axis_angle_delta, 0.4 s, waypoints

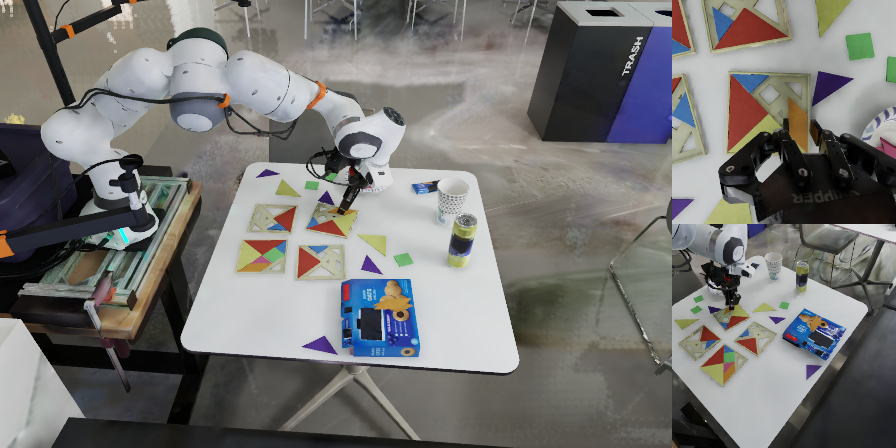R 580 142 23, -37 8 -92, 21 98 -1, 36. Camera 650 -979 920, -6 76 -65, 100 8 0

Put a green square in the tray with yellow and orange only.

position: -0.1 0.6 1.4; rotation: -0.08 -0.99 -0.13 0.8; gripper: 6.1
